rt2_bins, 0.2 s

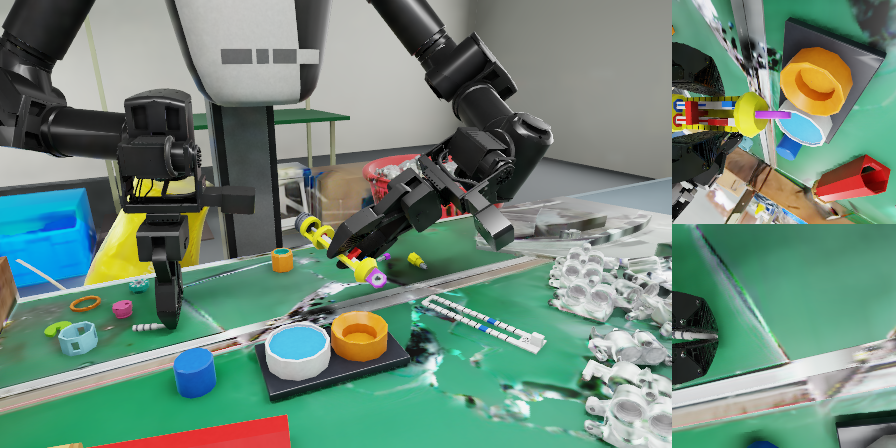R 238 -226 13, -2 -7 -100, 97 -25 0, 5. L 343 9 114, -17 -81 -55, 38 -57 72, 33. Camera 835 -222 366, -85 39 -34, 42 91 -2

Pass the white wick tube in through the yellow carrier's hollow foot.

0 130 127 129 128 127 128 255 128 128 128 128 128 128 209
